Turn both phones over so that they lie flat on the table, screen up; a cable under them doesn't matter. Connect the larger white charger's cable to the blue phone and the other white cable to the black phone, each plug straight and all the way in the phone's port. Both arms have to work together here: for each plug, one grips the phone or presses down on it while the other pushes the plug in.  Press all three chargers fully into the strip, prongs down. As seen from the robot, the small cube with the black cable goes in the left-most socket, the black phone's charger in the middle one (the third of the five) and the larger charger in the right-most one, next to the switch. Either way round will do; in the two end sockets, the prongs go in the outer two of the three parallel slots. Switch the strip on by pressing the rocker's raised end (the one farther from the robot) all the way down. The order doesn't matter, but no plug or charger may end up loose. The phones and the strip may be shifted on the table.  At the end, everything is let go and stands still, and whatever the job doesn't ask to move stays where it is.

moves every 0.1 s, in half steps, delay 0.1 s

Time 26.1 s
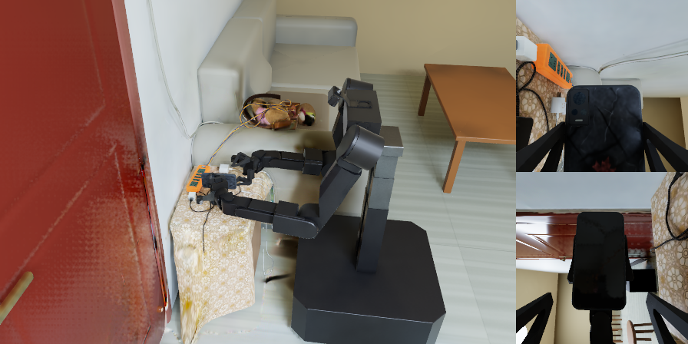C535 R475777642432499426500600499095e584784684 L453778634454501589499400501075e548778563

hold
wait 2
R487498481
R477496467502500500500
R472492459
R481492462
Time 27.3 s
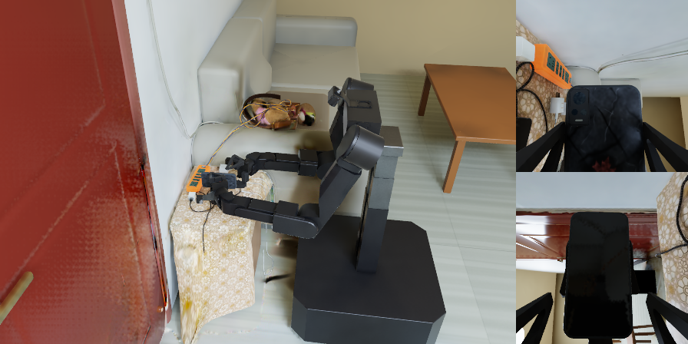C535 R469776636433501426500600501095e578783682 L453777634454501589500400501075e548778563

R491500479
R493500481
R493498481e492498499
R494498483e490496503
R496498486
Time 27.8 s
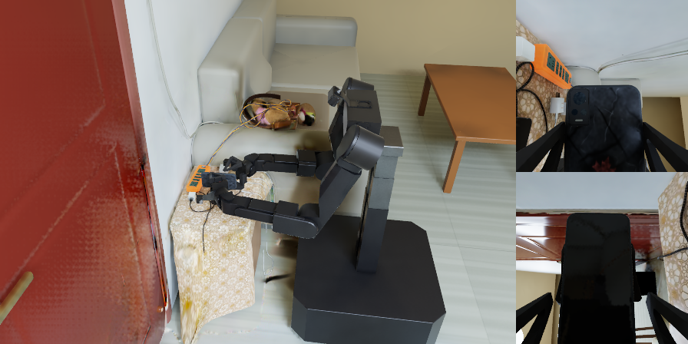C535 R467776633433501426500600501095e576782681 L453777634454501589500400501075e548778563

R497500496
hold
R500500498500502498466
R500500498500502498466
R501496496500500500478
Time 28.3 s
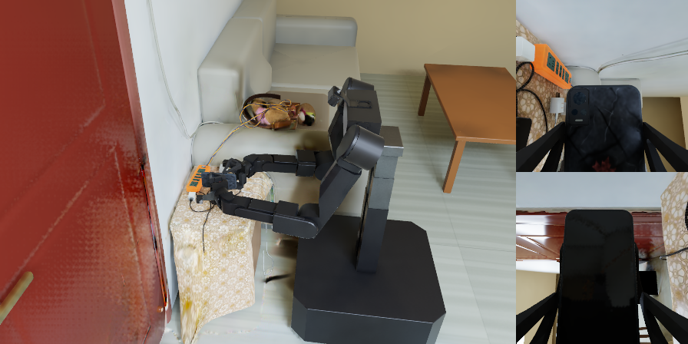C535 R466776632433501426501600500078e575782681 L453777634454501589500400501075e548778563

R501498496500500500487
R501500496500500500487
R502500498500500500487
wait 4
L500500500500500500522
L500500500500500500522
L500502500500500500517
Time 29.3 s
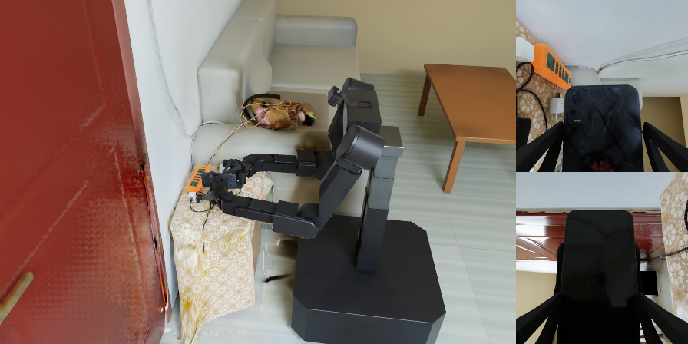C535 R466777632432501426501600500074e575782681 L453776634454500589501400501086e548778563

L502508500
L504512499
L504512499
L504512499
L516512472
L527510444
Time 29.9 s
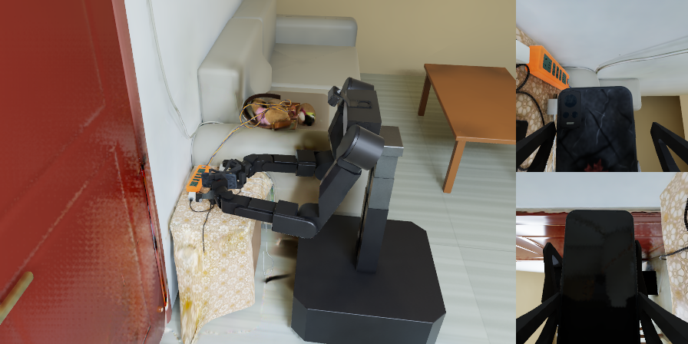C535 R466777632433501426501600500074e575782681 L453775635455500589501400500095e548778562

L534508421
L522512435
L512508440493500505500
L508502436489504511500
L504510411484502514500
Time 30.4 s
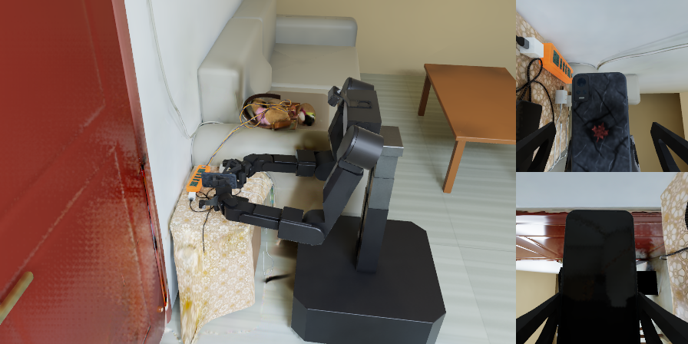C535 R466776632433501426501600500074e575782681 L458776623456500590503400502095e553779555

R499506492510500499490 L501518403482502515500
R500510486520498499490e488492520 L502518411481504513500
R503510475526496499490e485490522 L499520415481504513500
R500502488518496502490 L498518440487500508500
R495490493517498504490 L496524436486500504500
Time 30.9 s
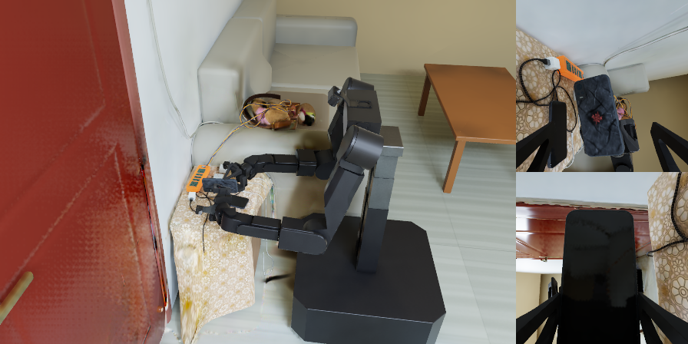C535 R467780628433512426504599513074e574781683 L458775605460505592519403514095e553776541

R492496489523498503490 L499522430483504508500
R496498482527496503490 L492524406479502511500
R495494491516498502490 L491522429485498506500
R494494489521498503490 L490518437485500508500
R494504487531498502490 L493514432482506515500
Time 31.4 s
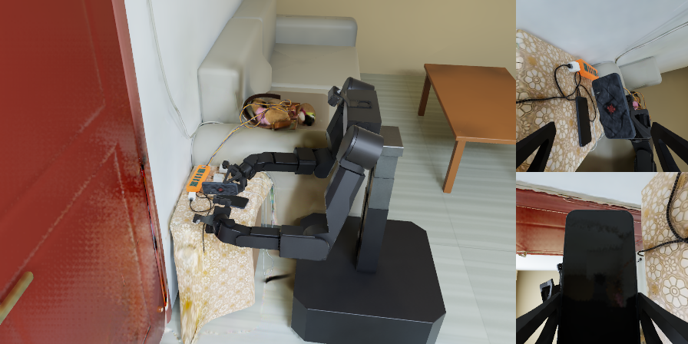C535 R467782625435524428504596529074e571780684 L458778591462512592529407524095e553773531

R496498482525496503490 L489516429481502511500
R495496480527496503490 L487514445480506513493
R496506482536496501490 L497512474478516519493
R497508478540494501490 L494514485477518521489
R499508478540494501490 L496516484476518519494
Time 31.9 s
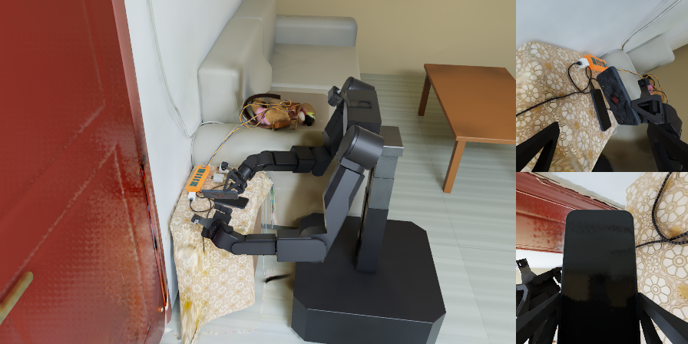C535 R468787620437545437505584554074e565778685 L459779583470520593547418533086e549768526

R502512482538494501490e463484497 L496518486476518519490
R504518485538494501490e467484494 L496516488475518522494
R504522485538496499490 L496514486476518519490
R504524485538494501490 L498514486476520519494
R502524488538494501490 L496516486474518520490
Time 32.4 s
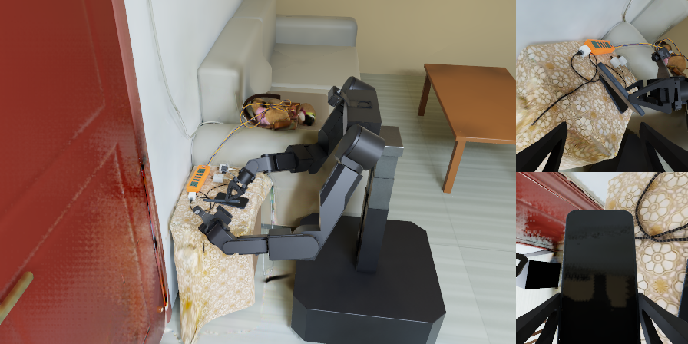C535 R470793618439565454503560580074e557774685 L460782583482533593570438536070e543763524

R505534493540496497490 L496514486477518521493
R505538493542496496490 L498512486477518521490
R505534489542496498490 L494512485477516521494
R504532485540496499490 L496508486477518521490
R504532483538496499490 L496508486477518521493
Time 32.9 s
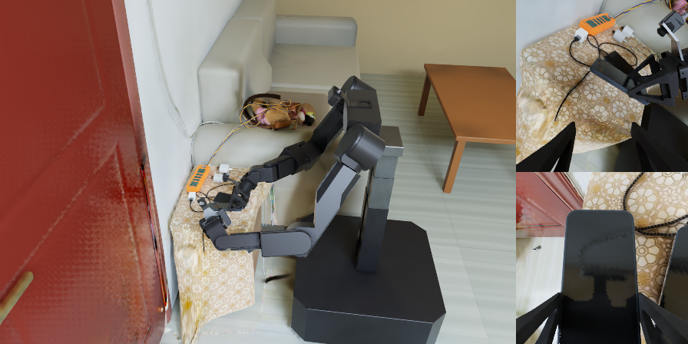C535 R473801617441578478501528596074e549769683 L461785583490549587587462531054e537758523

R505534489540496499490 L496506486479518523490
R503534492542496496490 L496506486479518521494
R497532494526498499490 L496506488479518521490
R489528495510500503490 L495502493481518523493
R493526505 L496500497481518523490e485482496
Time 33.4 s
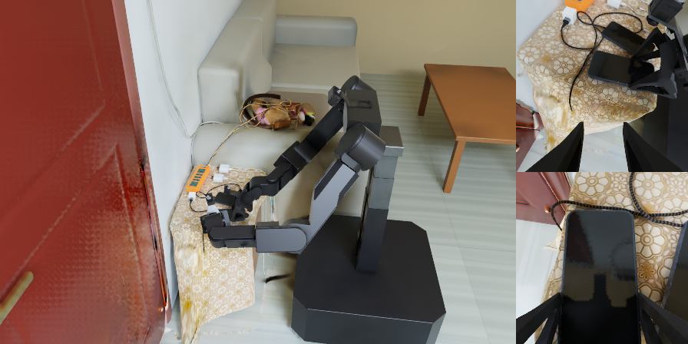C535 R475809615443582498497501600074e542765676 L462789581494565576597487519037e533755524

R499522504 L495496507483520524494e485482496
R498512498 L499492504486516518500
R499510496 L494482497499504508500
R499506496498502498518 L495486495
R500506498498502498518 L493490493e496486484
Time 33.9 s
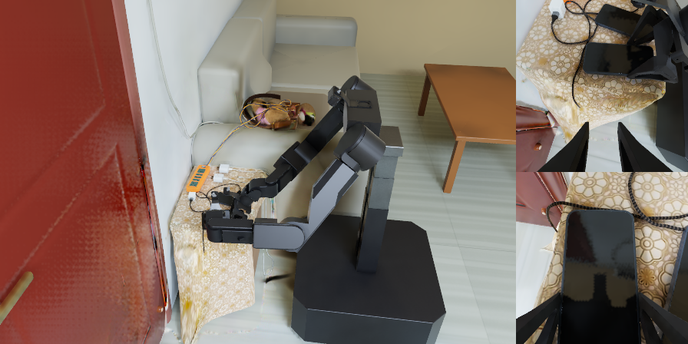C535 R473811616441581499497499600075e542765676 L463790583494571570600499509028e531754524

R500506500497502496515 L493490491e496484484
R502508500 L496494484492500503500
R500506502 L497494492
R502506502 L498494502
R502506502
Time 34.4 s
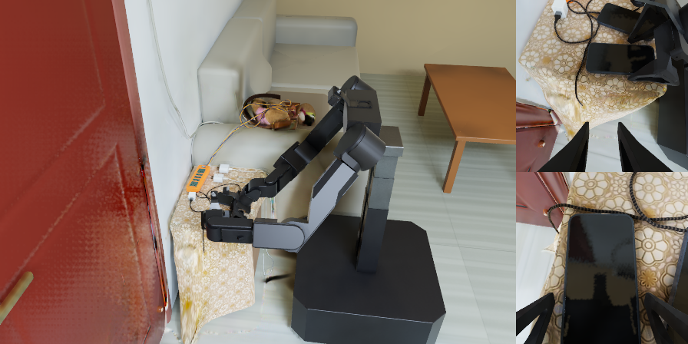C535 R473811615442581498498500600091e542765675 L462789582493571570600501509028e530752522

R502482502
R500464500
R494448499
R490446499503498508460 Le494480483
R488450500503496508460 Le493476479
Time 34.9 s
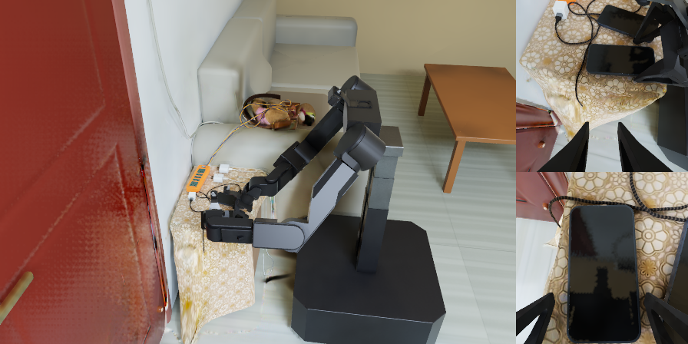C535 R475808615446584498500502600084e541765675 L461788582493570571600500510028e530752522

R490462501503496506460 L503502494
R493470505503498506467
R491472509503498508483 L501498510
R491472509503498506495 L501500508e494480487
R491472511503498506500 L503502508e492478485
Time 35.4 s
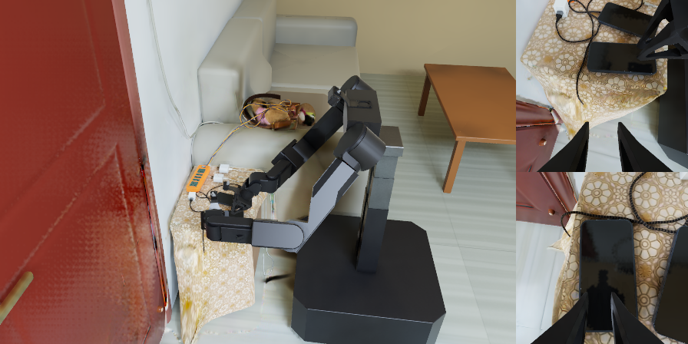C535 R475802613445583498499502600023e539762675 L461788582493571570600501510028e530749519

R490472513505498505500 L505504491
R492478513505498505500 L497498490
R491484511503498506500 L496496499
R492488513503498506500
R492490515503500506500
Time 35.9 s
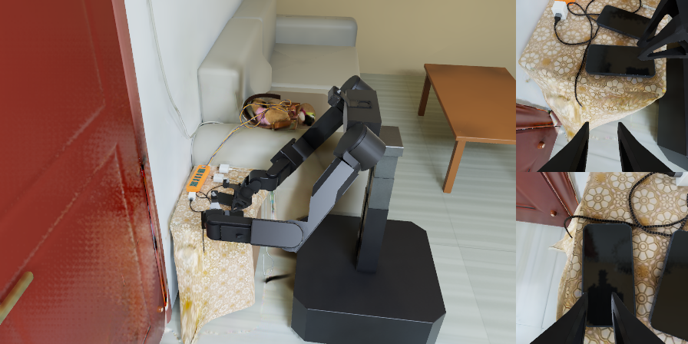C535 R475800613445583497498502600024e537761676 L462788582493571570600501509028e529747518

R492492515
R494492513
R493492511
R497494504
R498496500
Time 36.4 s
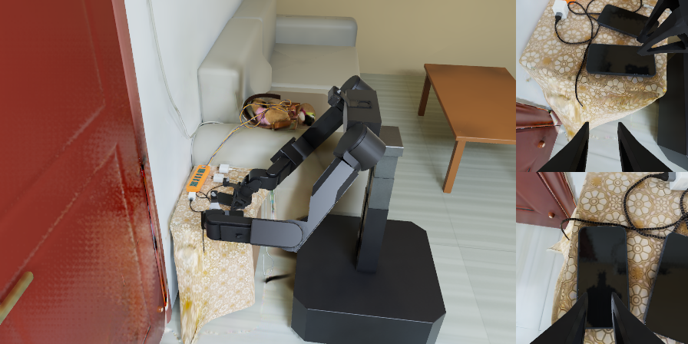C535 R474799615443582498499501600024e537761677 L462789582493571570600500509028e529746518

hold
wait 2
R498500500e504504501
R496498503495500507500e520520501
R497500508487502512500e549544504
R501506526484508516500e581566505
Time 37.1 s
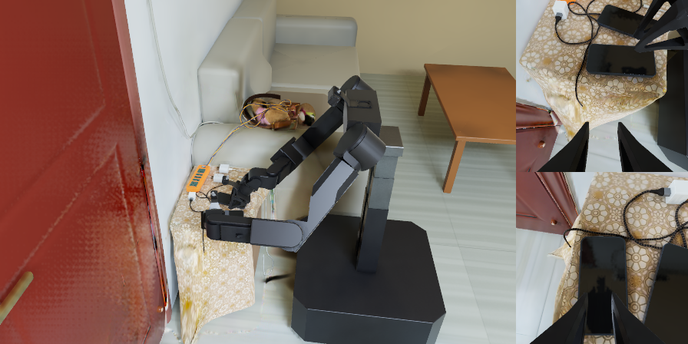C535 R472796615438578497497502600024e540763677 L462788582493571570600500509028e529746518

R511522549484514518500e607578504
R512524575487518522500e624578504
R518526603491522521500e635572502
R529534627499526520500e645562501
R543540642504528518500e645550497
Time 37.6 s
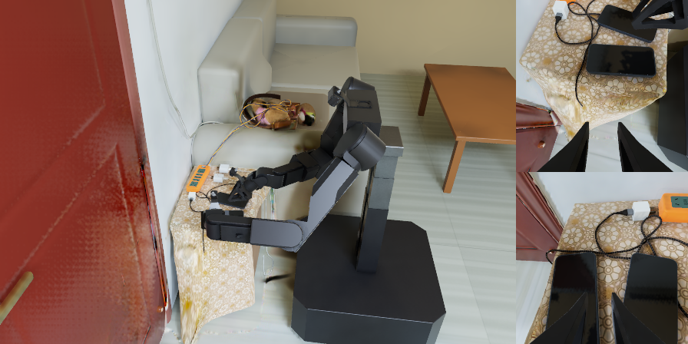C535 R472797630420561499506509599024e565778678 L462788582493571570600501509028e529746518

R555544640510526513500e637536496
R559540627513522508500e621524496
R554532600511516505500e594514496
R537522566506510501500e560506496
R518512532502506500500e528502498
